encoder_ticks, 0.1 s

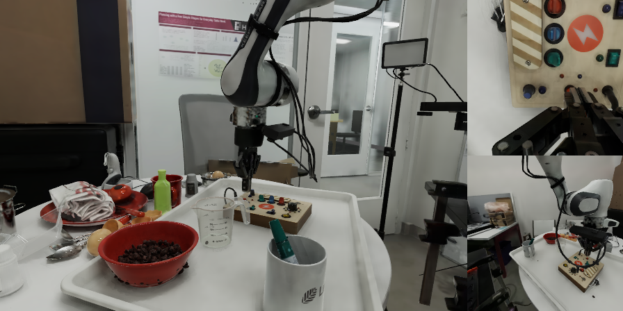R joints 2 50 -18 -102 26 150 -27, 617 -169 75, 1 1 -100, 8 100 1, 0. Camera 358 505 293, 40 -90 -18, -91 -41 2
2069,2614,1848,884,2341,3749,1741,0

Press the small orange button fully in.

2074,2643,1839,919,2335,3733,1765,0
